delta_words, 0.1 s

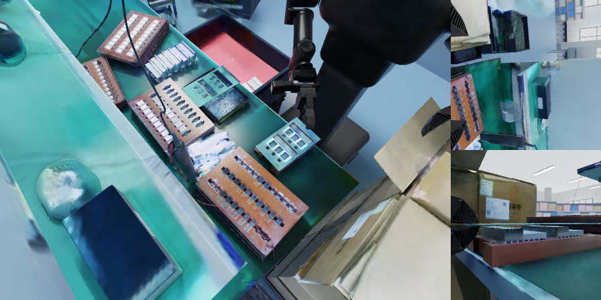R 285 717 461, -3 1 -100, 0 100 1, 1. L 380 401 186, -88 27 -40, -42 1 91, 94. Camera 757, -1 89 46, 100 1 0

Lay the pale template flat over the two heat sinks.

R down 3 tipaway 0 close 1
